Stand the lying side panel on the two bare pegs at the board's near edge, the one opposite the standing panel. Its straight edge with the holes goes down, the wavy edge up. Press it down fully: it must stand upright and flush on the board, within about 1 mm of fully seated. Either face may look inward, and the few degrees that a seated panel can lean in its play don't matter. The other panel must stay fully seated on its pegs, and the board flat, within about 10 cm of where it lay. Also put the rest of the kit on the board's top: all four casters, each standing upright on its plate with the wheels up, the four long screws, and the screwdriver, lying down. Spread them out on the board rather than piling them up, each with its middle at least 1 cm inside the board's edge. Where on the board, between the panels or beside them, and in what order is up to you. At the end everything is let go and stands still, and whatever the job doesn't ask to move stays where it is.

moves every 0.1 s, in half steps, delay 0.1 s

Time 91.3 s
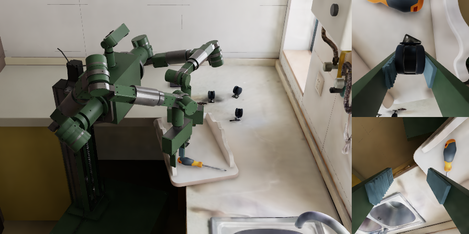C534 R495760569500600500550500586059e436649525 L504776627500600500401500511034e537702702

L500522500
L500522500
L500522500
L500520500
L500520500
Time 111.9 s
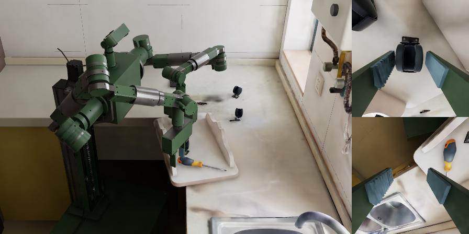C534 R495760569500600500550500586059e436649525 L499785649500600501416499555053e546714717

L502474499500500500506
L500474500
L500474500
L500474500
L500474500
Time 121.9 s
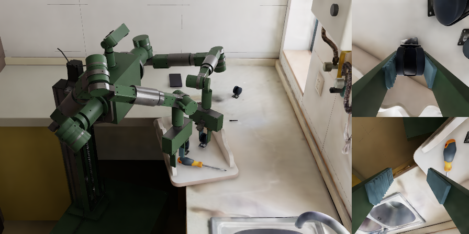C534 R495760569500600500550500586059e436649525 L526783632500600501423500564034e544714712

L501516497
L500516500
L500514500
L500508500500502500518
L500502500500502500518
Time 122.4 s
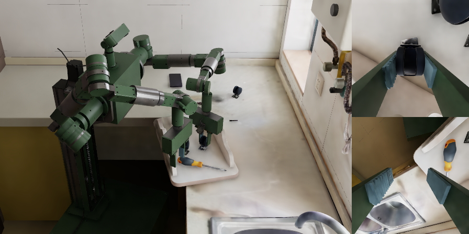C534 R495760569500600500550500586059e436649525 L527787631500600500423500564036e544716712

L500500500500500500513
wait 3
L500490500
L500480500
L500474500500500500508
L500472500500500500508
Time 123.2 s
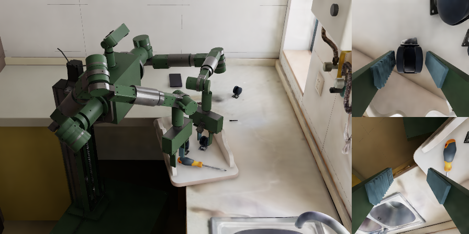C534 R495760569500600500550500586059e436649525 L527785632500600500424500564054e544715712

L500472500500500500506
L500472500
L500472500
L500472500
L500470500
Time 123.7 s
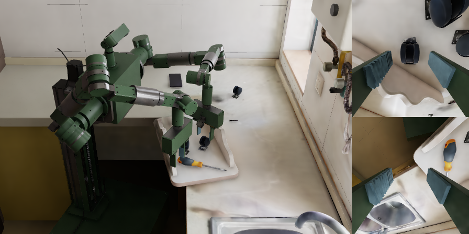C534 R495760569500600500550500586059e436649525 L527777632500600500423500564062e544710712

L500470500
L500472500
L500472500
L500472500
L500472500
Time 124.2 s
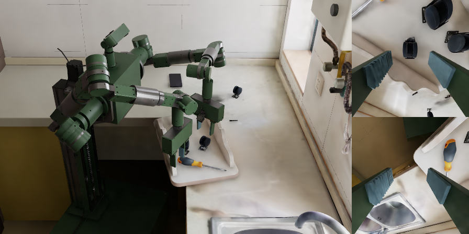C534 R495760569500600500550500586059e436649525 L527770632500600500423500564062e543706712

L500474500
L500474500
L500486500
L500496500
hold
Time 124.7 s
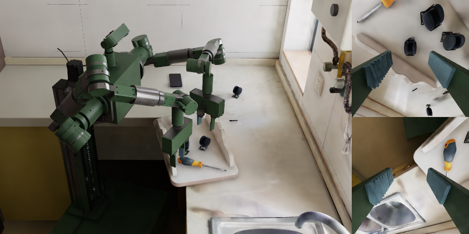C534 R495760569500600500550500586059e436649525 L527764631500600500423500564062e542703712

hold
L508500506e503500508
L533498523e510502528
L566496547497502499500e520502559
L594496574e525504588
L614496601499500496500e527506611
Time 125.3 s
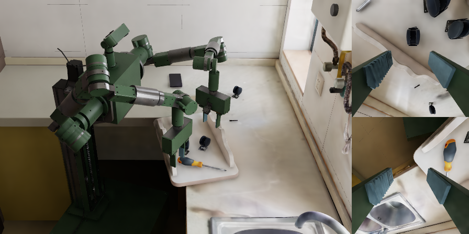C534 R495760569500600500550500586059e436649525 L536763638500600499425501566062e544703721

L623500628499502496500e523510632
L627506653499502496500e515514651
L622510674e504520663
L608516691499500498500e489524668
L591524703500502500500e472528670
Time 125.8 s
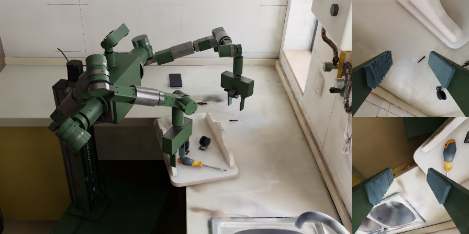C534 R495760569500600500550500586059e436649525 L568765677503600498427504568062e548707757

L570528709e458532664
L548532705503500501500e446534653
L528534695503502501500e437534639
L510536676501502504500e433532622
L496534653e434530600
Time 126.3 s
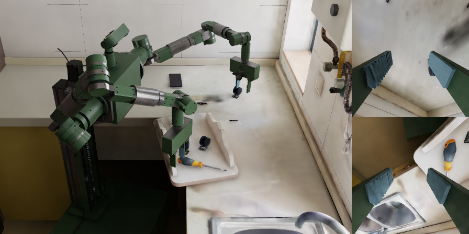C534 R495760569500600500550500586059e436649525 L582773729502600499430502571062e536715796

L489528624501500504500e441526581
L488522590e455518555
L492514551e471510533
L496504518e487504513
hold
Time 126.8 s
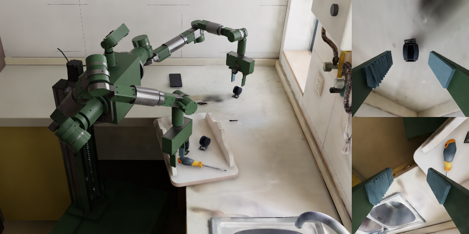C534 R495760569500600500550500586059e436649525 L579779753500600501430499571062e524720813

hold
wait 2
L501508502
L503516503
L503522503
L501524502
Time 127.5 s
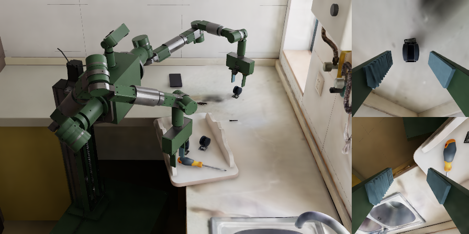C534 R495760569500600500550500586059e436649525 L580780754500600500430500571062e524721813

L501524502
L501524502
L500524500
L500524500
L500514500
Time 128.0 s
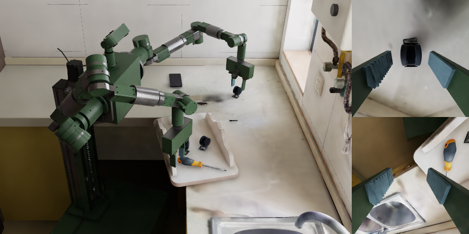C534 R495760569500600500550500586059e436649525 L580787754500600500430500571062e524723813

L500512500
L500516500
L500516500
L501514502
L501512502
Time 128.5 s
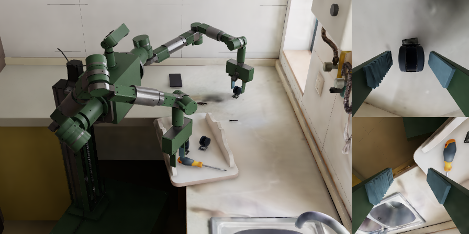C534 R495760569500600500550500586059e436649525 L580790754500600500430500571062e524724814

L498512501
L498508501
L500504500498500501460
L500500500498500501460
L500500500500500500460
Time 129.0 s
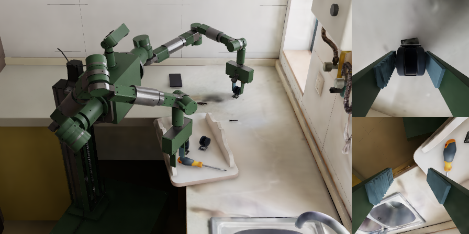C534 R495760569500600500550500586059e436649525 L580792754500600500430500572040e523725814

L500500500500500500467
L500500500500500500467
L500500500500500500467
L500490500
L500480500
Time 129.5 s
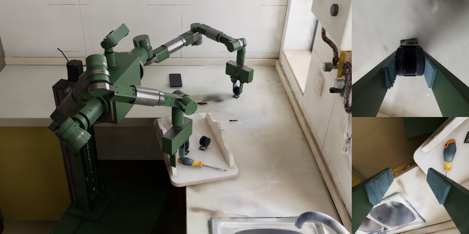C534 R495760569500600500550500586059e436649525 L580792754500600500430500572034e523725814

L500476500
L500476500
L500486500
L502496499
hold
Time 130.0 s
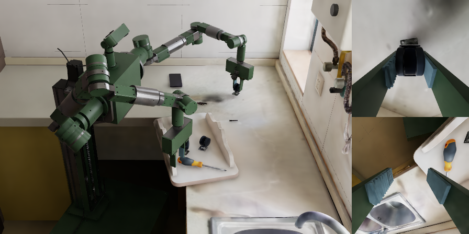C534 R495760569500600500550500586059e436649525 L580788754500600500430500571034e524723813

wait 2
L499494485e506496494
L501482447497504499490e523490473
L499466397495506497490e544480449
L490450351495508497490e560468421
L475440319495512497490e569456397
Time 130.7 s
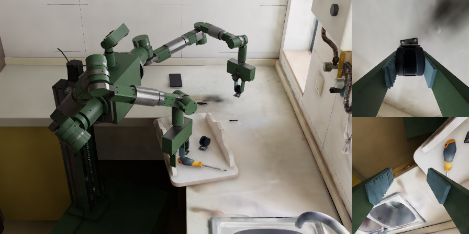C534 R495760569500600500550500586059e436649525 L580783739500600498432502573034e530720805

L451432297495516497490e568448376
L423432290495516497490e561442361
L397436294497516499490e550438348
L375444310500518500490e535438341
L361454331503516501490e521442341
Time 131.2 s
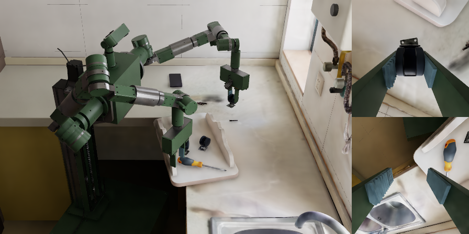C534 R495760569500600500550500586059e436649525 L561766687501600494441505580034e545706772

L356466359507514502490e506446348
L362476390507514502490e492454363
L380486420506512500490e486464389
L408494446506508500490e485474417
L444498470504506501490e489484449
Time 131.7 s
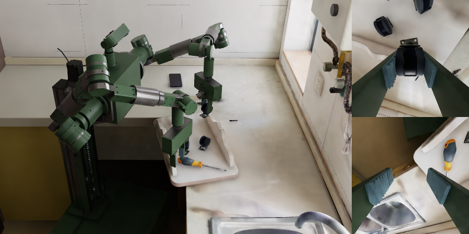C534 R495760569500600500550500586059e436649525 L527759656500600499450501586034e545695738

L480498490e496494480
hold
hold
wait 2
L504530499e508524497
L506596500501498497490e523580494
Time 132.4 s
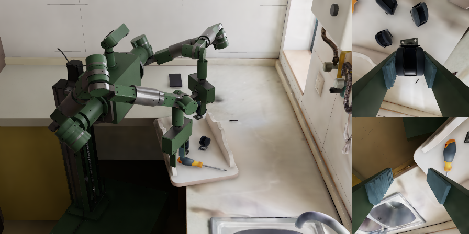C534 R495760569500600500550500586059e436649525 L522760654500600500452500588034e545695733

L501644502e529624492
L490620501499502503490e522606497
L492554501e509550501
L500510500
hold
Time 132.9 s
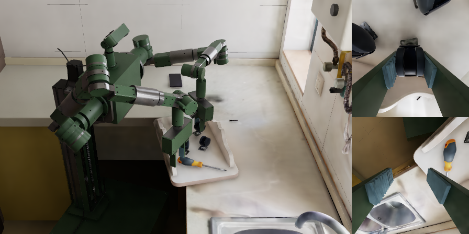C534 R495760569500600500550500586059e436649525 L521783654500600501452499588034e549713732

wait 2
L500506500
L500512500
L500516500
L500518500
L500516500
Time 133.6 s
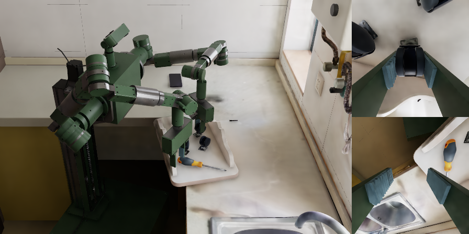C534 R495760569500600500550500586059e436649525 L522785654500600500452500587034e549715732

L498514501
L500508500500500500518
L500502500500500500518
L500500500500500500513
hold
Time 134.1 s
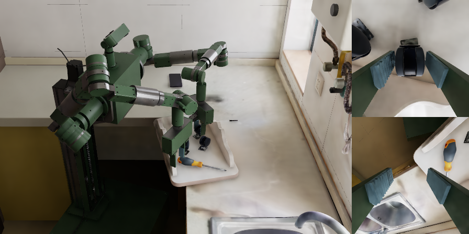C534 R495760569500600500550500586059e436649525 L522787654500600500452500587051e549716732

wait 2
L500492500
L500482500
L500476500500500500505
L500474500500500500505
L500474500
L500474500
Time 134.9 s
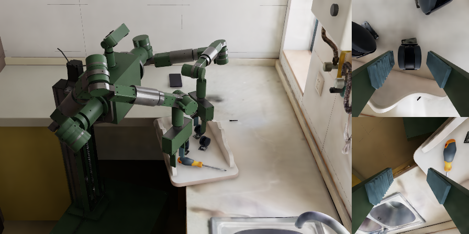C534 R495760569500600500550500586059e436649525 L522782654500600500451500587056e549713732

L500474500
L500474500
L500474500
L500474500
L500474500
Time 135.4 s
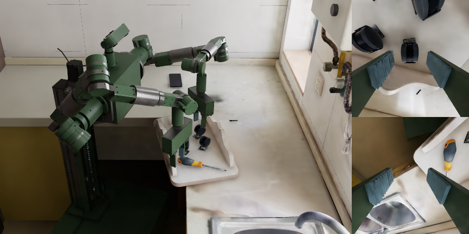C534 R495760569500600500550500586059e436649525 L522775654500600500451500587056e548709732

L502474499
L502472499
L500474500
L500474500
L500474500
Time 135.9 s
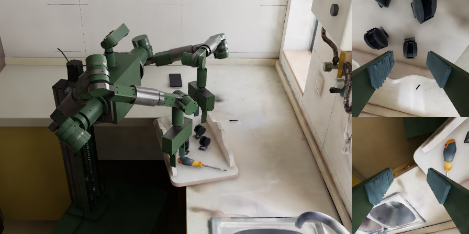C534 R495760569500600500550500586059e436649525 L522769654500600500451500587056e548705732

L500474500
L500474500
L500476500
L500476500
L500486500
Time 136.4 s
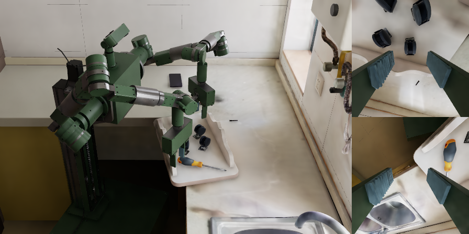C534 R495760569500600500550500586059e436649525 L522762654500600500451500587056e547701732

hold
hold
hold
L505502509500498500500e501502508
L518508530500492500500e506506532
L534516558499484498500e509512564
